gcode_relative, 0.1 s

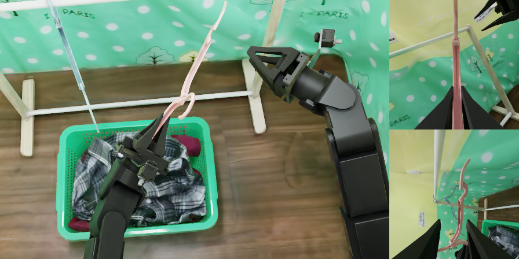R 527 -111 414, 69 72 -8, 12 -23 -97, 35. L 472 67 314, 72 -59 37, -42 -79 -46, 10. Camera 89 59 1156, 39 -5 -92, -14 -99 0

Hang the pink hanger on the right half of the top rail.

T1 G91 G1 X0.0 Y0.0 Z0.0 A0.0 B0.0 C0.0 S36.0
T2 G91 G1 X17.7 Y-5.9 Z2.5 A-5.2 B3.8 C1.5 S0.0
